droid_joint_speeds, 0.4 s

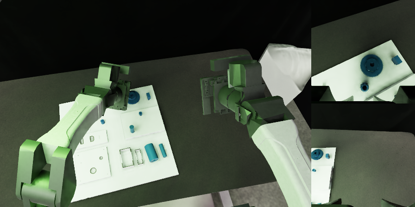R joints 1 73 71 -42 0 0, 334 -249 220, 72 1 -69, 0 -100 0, 74. L joints -24 122 97 -28 0 -1, 475 43 69, 55 -24 -80, -39 -92 0, 37. Camera 14 -4 827, 50 -9 -86, -19 -98 0

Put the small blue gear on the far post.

[0.00, 0.00, 0.00, 0.00, 0.00, 0.00, 0.00, -0.01, 0.01, 0.00, 0.00, -0.01, -0.02, 0.50]
